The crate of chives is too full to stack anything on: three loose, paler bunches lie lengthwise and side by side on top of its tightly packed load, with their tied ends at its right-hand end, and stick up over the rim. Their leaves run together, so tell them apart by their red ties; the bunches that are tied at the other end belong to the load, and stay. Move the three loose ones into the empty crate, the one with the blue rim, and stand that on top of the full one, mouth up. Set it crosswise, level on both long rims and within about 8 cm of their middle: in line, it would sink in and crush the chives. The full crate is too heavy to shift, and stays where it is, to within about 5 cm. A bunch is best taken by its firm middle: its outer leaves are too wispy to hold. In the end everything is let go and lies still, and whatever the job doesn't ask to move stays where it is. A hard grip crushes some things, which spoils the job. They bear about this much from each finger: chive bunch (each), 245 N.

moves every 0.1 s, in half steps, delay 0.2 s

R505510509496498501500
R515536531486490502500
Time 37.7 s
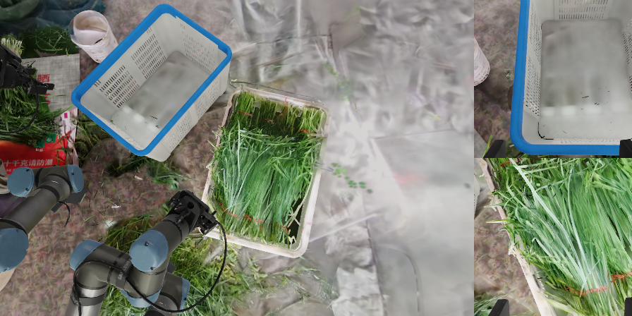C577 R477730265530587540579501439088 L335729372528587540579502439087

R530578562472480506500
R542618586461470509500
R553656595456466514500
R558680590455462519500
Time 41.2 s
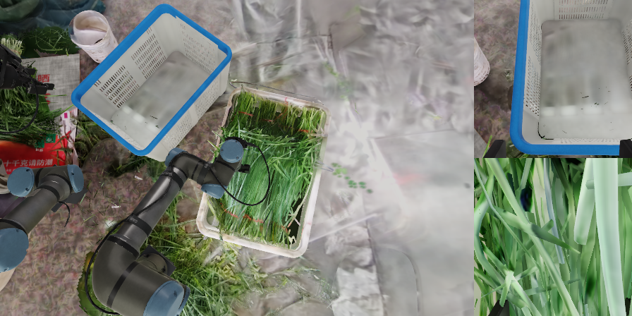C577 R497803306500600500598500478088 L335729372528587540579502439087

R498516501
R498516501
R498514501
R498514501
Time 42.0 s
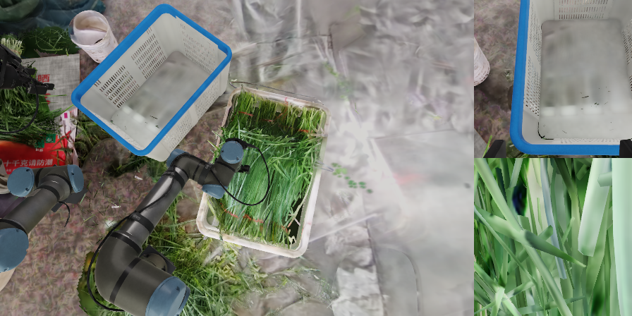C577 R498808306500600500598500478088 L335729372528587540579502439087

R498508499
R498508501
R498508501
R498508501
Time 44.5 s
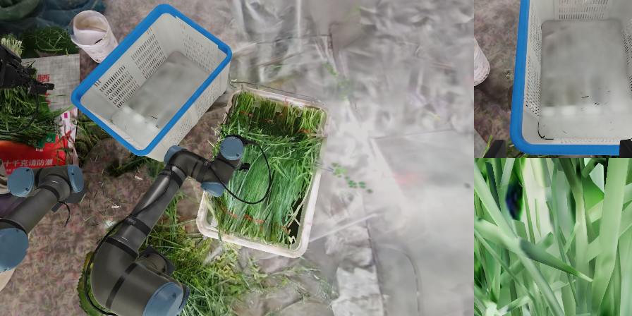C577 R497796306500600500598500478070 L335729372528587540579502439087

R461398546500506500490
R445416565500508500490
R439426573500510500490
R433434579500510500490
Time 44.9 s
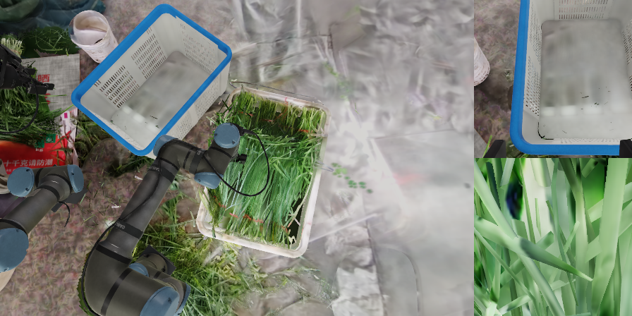C577 R493777312500600499597500476070 L335729372528587540579502439087

R433438579500510500490
R456462550
R481484522
hold
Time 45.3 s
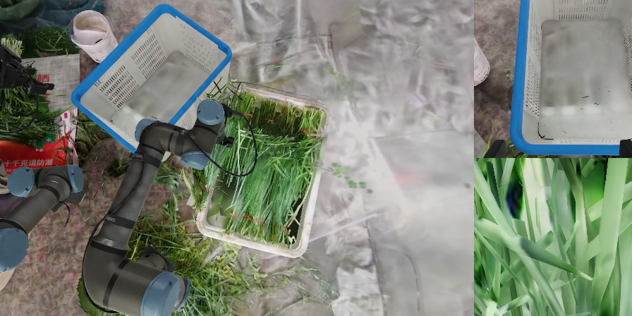C577 R482765325500600500596500470070 L335729372528587540579502439087

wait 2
R496498509
R486496539500504500490
R468496581502508501490
R447496625504514505490
R426500653504516507490
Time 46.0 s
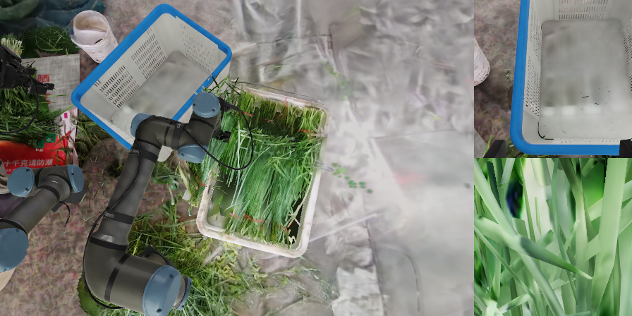C577 R479763330500600500595500469070 L335729372528587540579502439087

R403504676502518508490
R383516684500520508490
R365524687501522510490
R351534676501522512490
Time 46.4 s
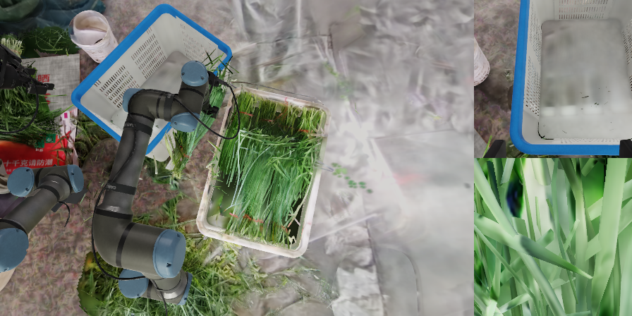C577 R465764358496600502591504459070 L335729372528587540579502439087

R345540659499520511490
R343546639499520511490
R353548613496518509490
R371544588498514509490
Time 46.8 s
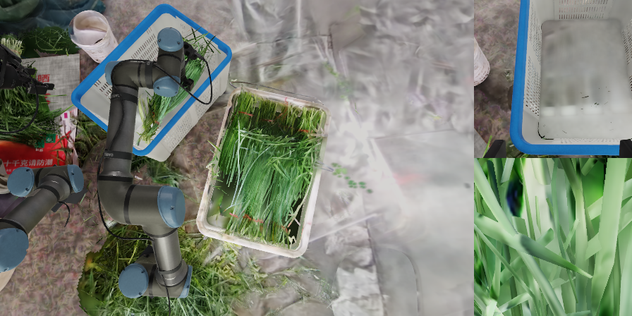C577 R439769389490599503584510447070 L335729372528587540579502439087

R397536564498510507490
R435524537499506504490
R469510515
R490502503
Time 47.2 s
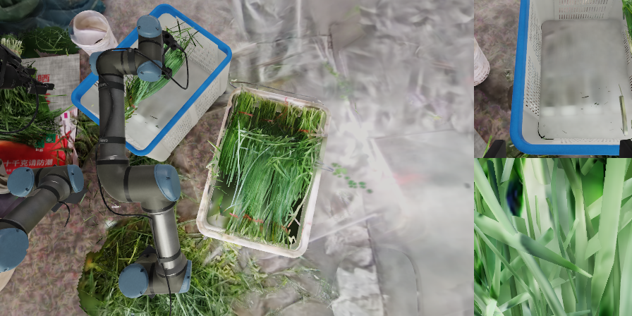C577 R418777404485599503579514440070 L335729372528587540579502439087

hold
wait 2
R494522510
R488580530
R479664558
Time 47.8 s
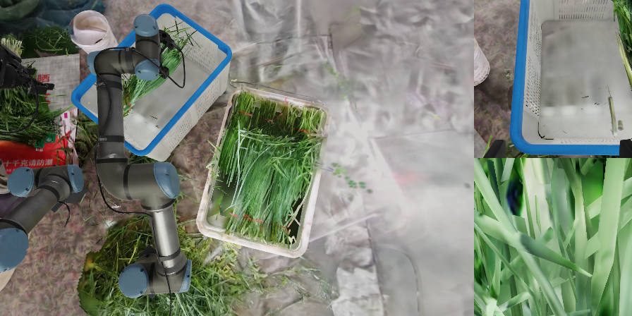C577 R416778405485599503578514440070 L335729372528587540579502439087

R469744569
R464798564
R475704536
R475714521
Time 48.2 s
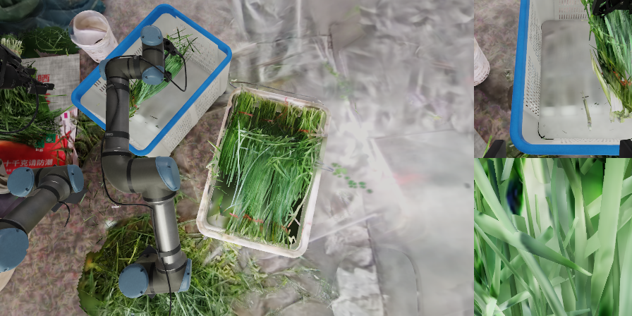C577 R412808415484599503578514440070 L335729372528587540579502439087

R475726509502500501490
R478704502
R482674488
R486646485
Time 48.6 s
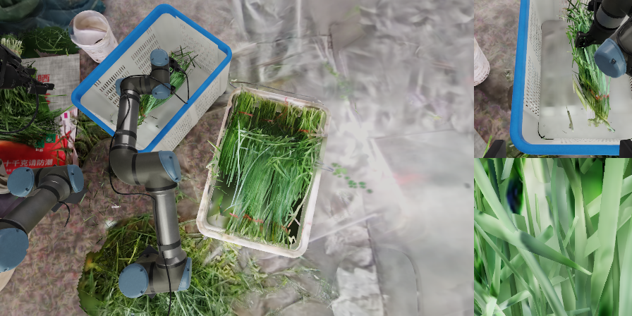C577 R407850419484599503578515440070 L335729372528587540579502439087

R485650481
R493570489
R499518496
hold
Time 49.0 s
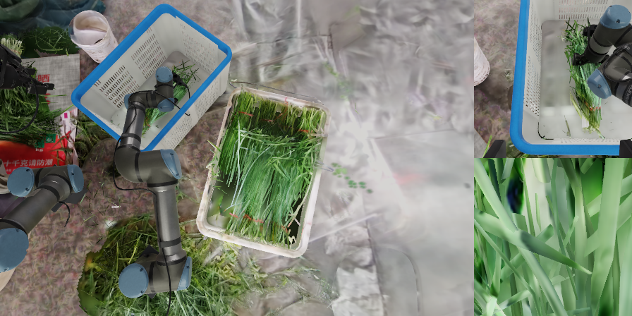C577 R404875416484599504578515440070 L335729372528587540579502439087

hold
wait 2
R501500502500500500518
R501498502500500500518
R501498502500500500518
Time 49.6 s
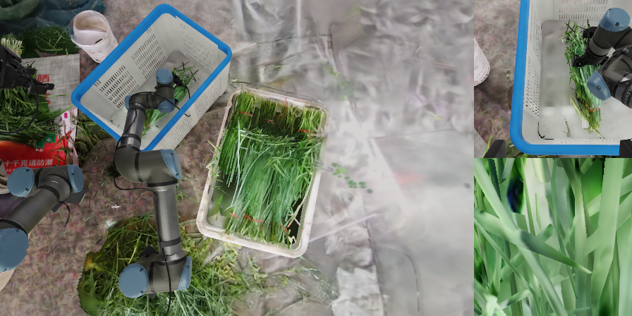C577 R404877416484599504578515440070 L335729372528587540579502439087

R501502498500500500512
R505470496
R512436497
R517390495
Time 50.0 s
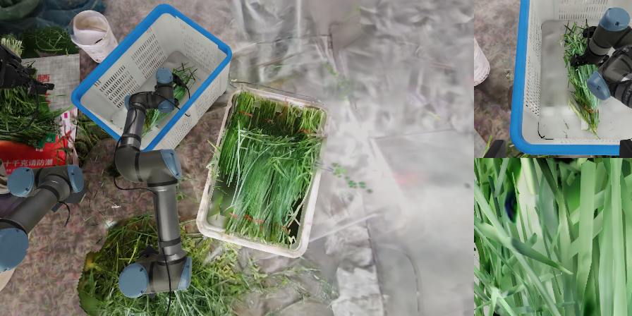C577 R404876416484599504578515440088 L335729372528587540579502439087

R523376494
R523366487499498498500
R525366487498496494500
R526368480497494490500
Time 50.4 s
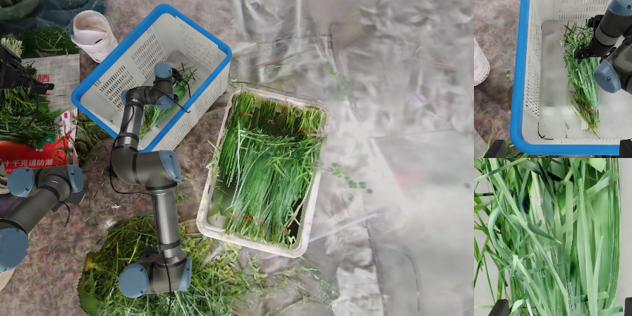C577 R407858415484599504578515440088 L335729372528587540579502439087

R528368480497492490500
R527368478499492490500
R527368478499492490500
R529368476499492490500
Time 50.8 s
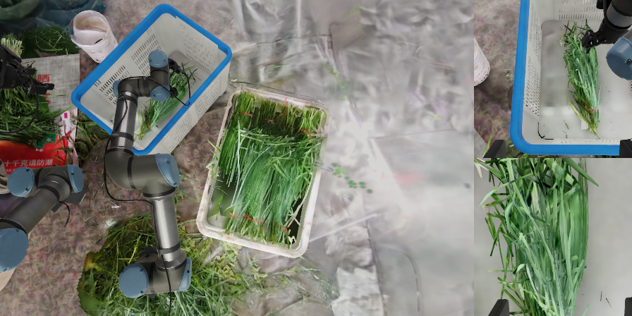C577 R412835411489599502581510443088 L335729372528587540579502439087

R527368476499490490500
R530368475499490490500
R536370471499492488500
R549382460498492492500
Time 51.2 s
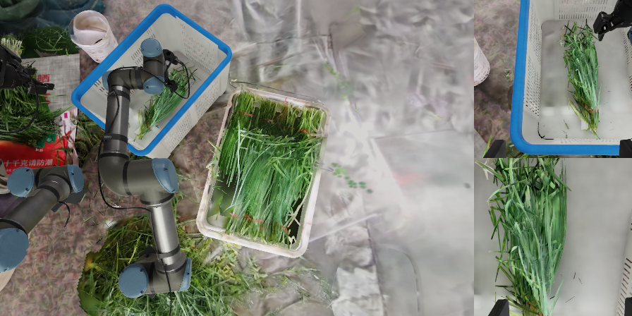C577 R417812407495600500585504447088 L335729372528587540579502439087

R563392449501490496500
R579408441502488499500
R584418435500488500500
R557452457500492500500
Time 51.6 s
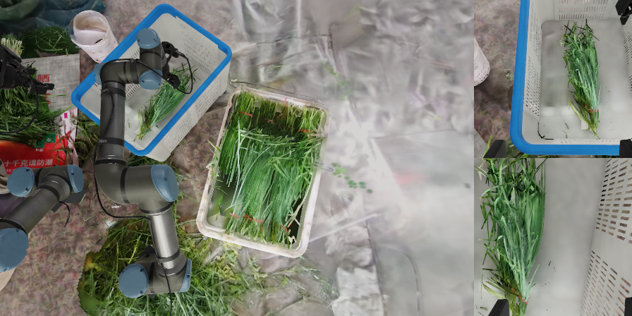C577 R426792400499600500588500452088 L335729372528587540579502439087

R526476480
hold
hold
hold
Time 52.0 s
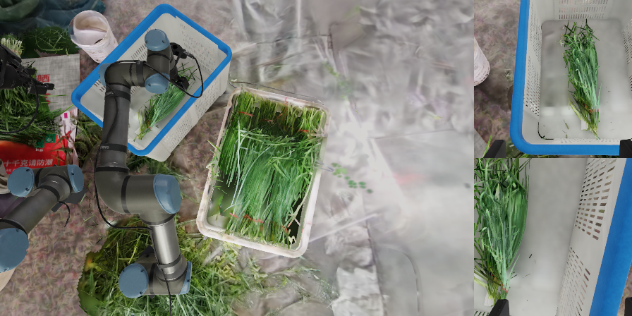C577 R435784393499600500590500456088 L335729372528587540579502439087

R514496492
R555494472499498498500
R614490439499494498500
R668486404500492500500
R707484362500490500500
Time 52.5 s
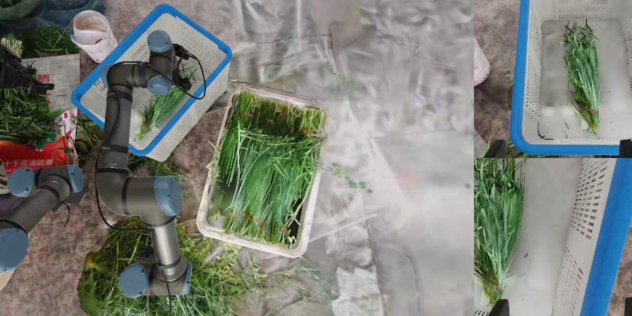C577 R441783390500600500590500457088 L335729372528587540579502439087

R725484324500488500500
R725490286500486500500
R644494352502492499500
R631500335502492499500
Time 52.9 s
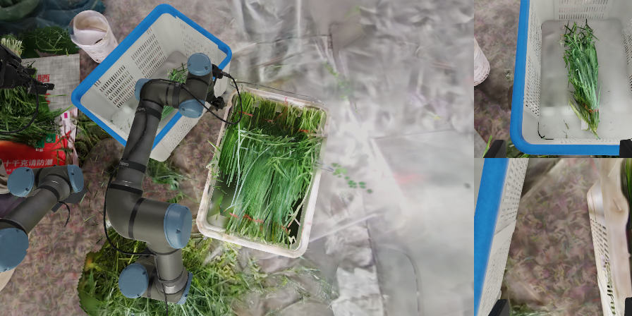C577 R477781364500600499593500463088 L335729372528587540579502439087

R627506307500490500500
R613506324500490500500
R587508327500490500500
R575514313500490500500
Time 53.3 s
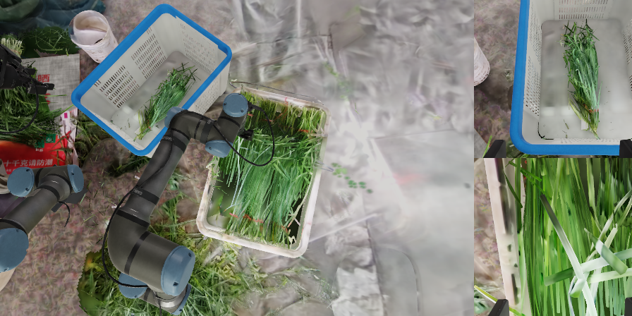C577 R503781331500600500595500469088 L335729372528587540579502439087

R587520252498488501500
R557518291500490500500
R531518342500492500500
R516514400
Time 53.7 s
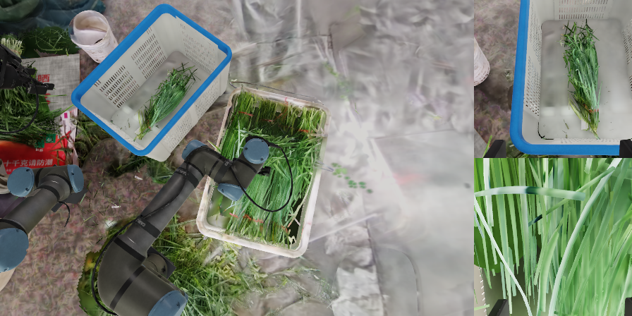C577 R517783296500600500597500475088 L335729372528587540579502439087

R507506457
R503502489
hold
hold
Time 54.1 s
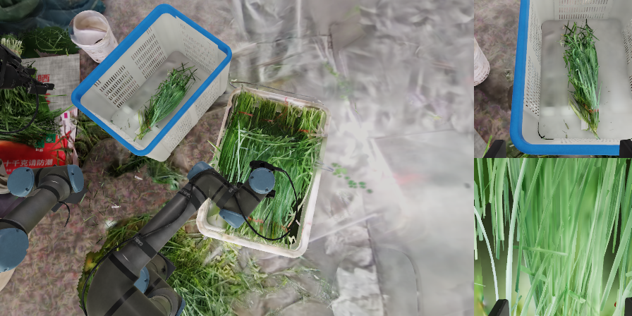C577 R520785279500600500598500478088 L335729372528587540579502439087

hold
R503508510
R505516519
R507522527502498501500
R508520529
R508520529
R509520526
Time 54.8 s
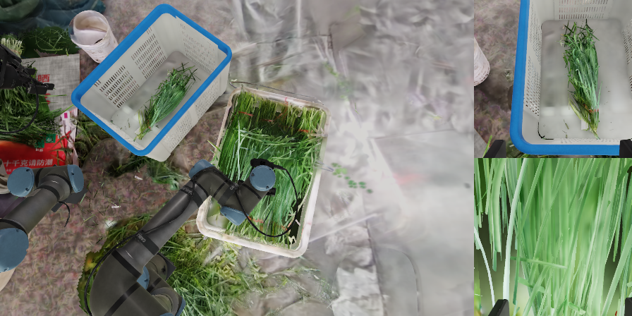C577 R521788281499600500598501478088 L335729372528587540579502439087

R508520529502500501500
R508520529
R506514521
R503516518
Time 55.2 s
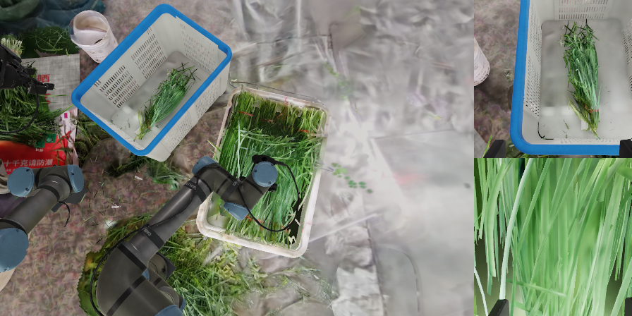C577 R522791286499600501598501479088 L335729372528587540579502439087

R503520518
R503528524
R504528524
R502524522
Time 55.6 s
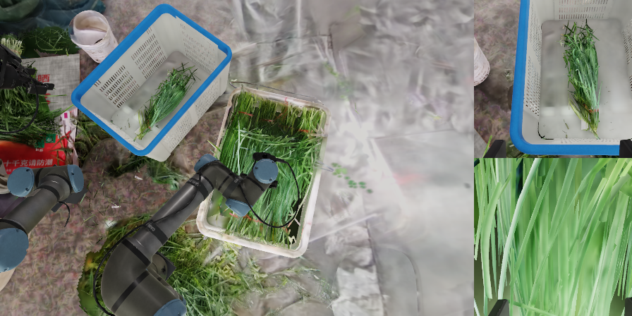C577 R523794289499600502598502479088 L335729372528587540579502439087

R503522520
R502522514
R500524508
R499522504
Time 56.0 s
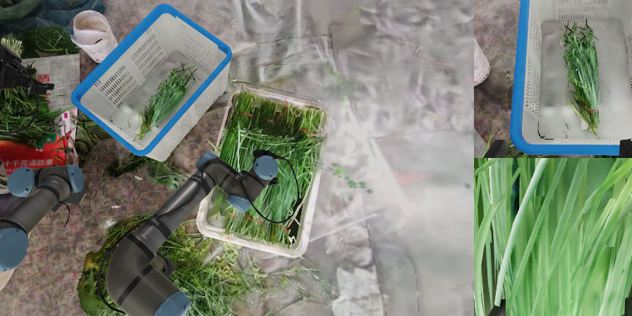C577 R524798293499600502598502479088 L335729372528587540579502439087

R497522503
R499520502
R499520502
R499518502
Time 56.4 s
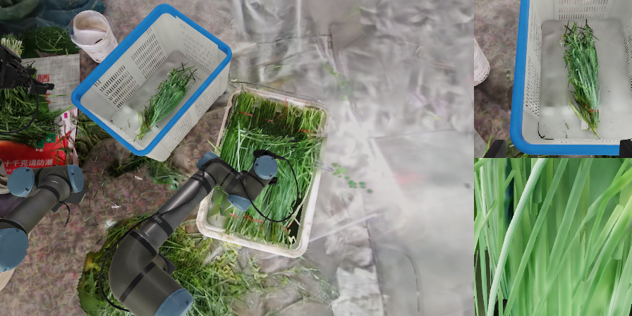C577 R524802293499600502598501479088 L335729372528587540579502439087

R499516502
R499514502
R499514502
R497512503
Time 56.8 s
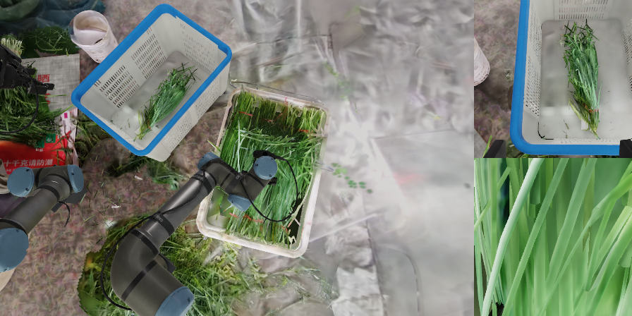C577 R524804294499600502598501479088 L335729372528587540579502439087

R496512501
R498510501
R498510501
R499508502
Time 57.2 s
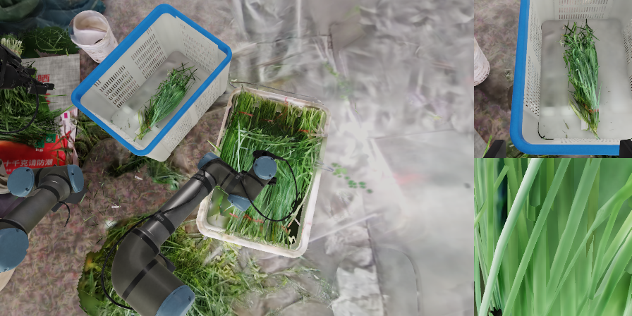C577 R524806294499600502598501479088 L335729372528587540579502439087

R499510502
R499510502
R498510501
R498508501
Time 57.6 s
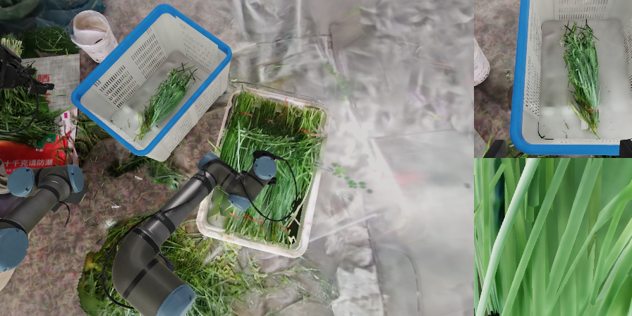C577 R524807294499600502598501479088 L335729372528587540579502439087

R498508501
R499508502
R499510502
R499510502
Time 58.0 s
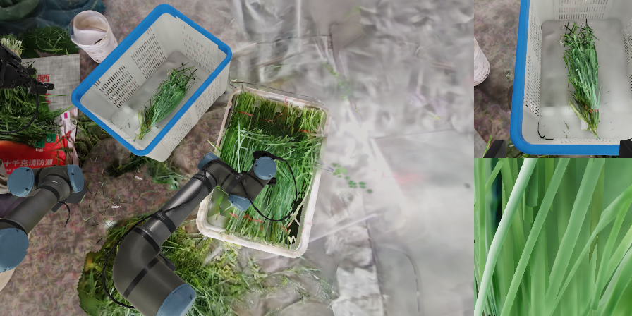C577 R524808294499600502598501479088 L335729372528587540579502439087

R498508501
R498506501501500502460
R498504501501500502460
R498504501501500502460
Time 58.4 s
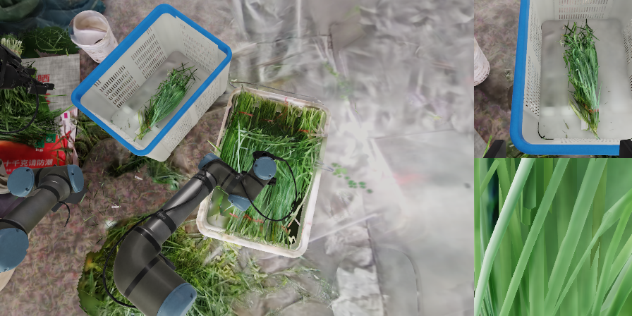C577 R524809294499600502598502479087 L335729372528587540579502439087

R498504501498500501460
R498504501498500501460
R498504501498500501460
R498504501501500502460
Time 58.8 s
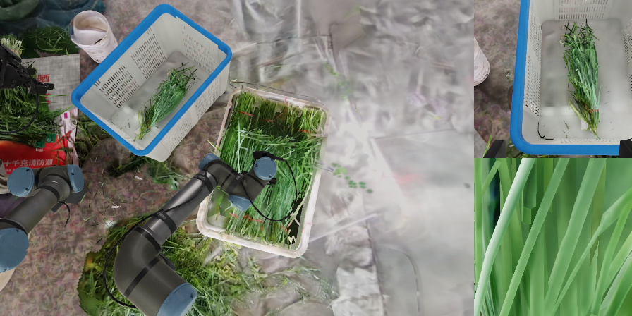C577 R524809294499600502598502479070 L335729372528587540579502439087

R498504501
R498504501
R498504501
R498504501
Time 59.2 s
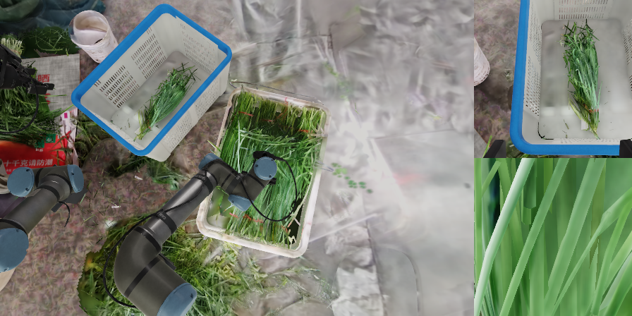C577 R524809294498600502598502479070 L335729372528587540579502439087

R498478501
R498450501
R498414501
R501394504
R496384509
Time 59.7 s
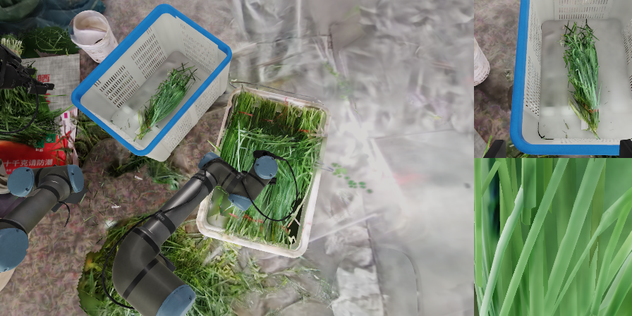C577 R523804294498600502598503479070 L335729372528587540579502439087

R489386513
R469396531500504500490
R456406545500506500490
R441422564500508500490
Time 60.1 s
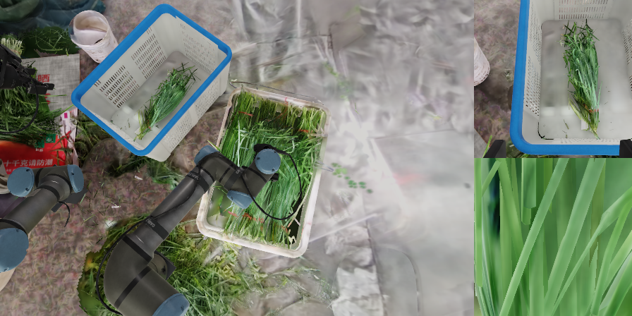C577 R522784295498600502598503479070 L335729372528587540579502439087

R436430568500508500490
R431438573500510500490
R430436571502510499490
R456460545502506499490
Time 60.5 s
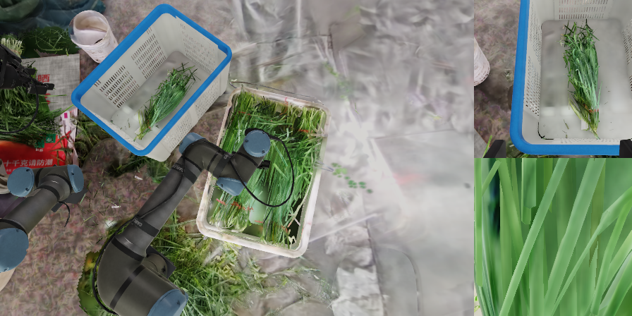C577 R512771306498600501597502474070 L335729372528587540579502439087

R479480520
hold
hold
R494498516
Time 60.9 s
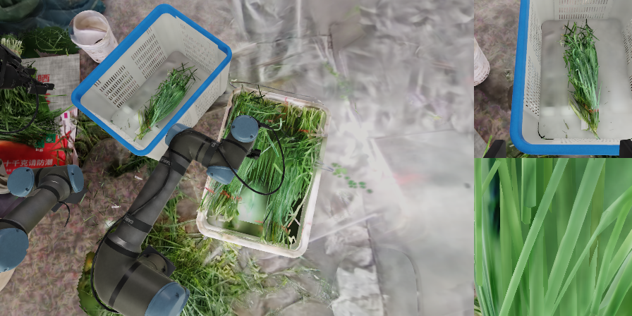C577 R505764313498600502596502471070 L335729372528587540579502439087

R478498554501506502490
R448500612500512506490
R413506665500518508490
R375512702499520511490
R339522721497522513490
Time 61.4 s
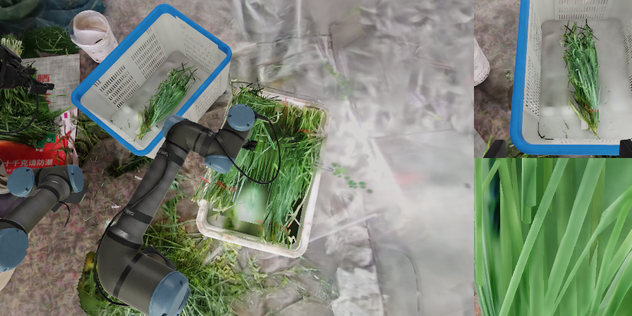C577 R500764325496600502594504467070 L335729372528587540579502439087

R308530723496524516490
R282538710494524514490
R271544686491524513490
R273546654491522511490
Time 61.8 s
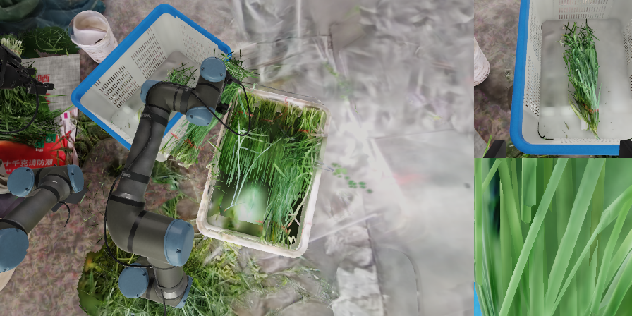C577 R471768364489599502588511454070 L335729372528587540579502439087

R296542618491520511490
R334538581492514508490
R393526548493508506490
R450514520
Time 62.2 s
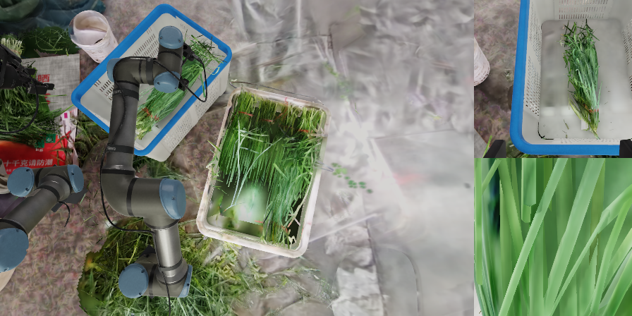C577 R432775391482598499580514442070 L335729372528587540579502439087

R487504506
hold
hold
hold
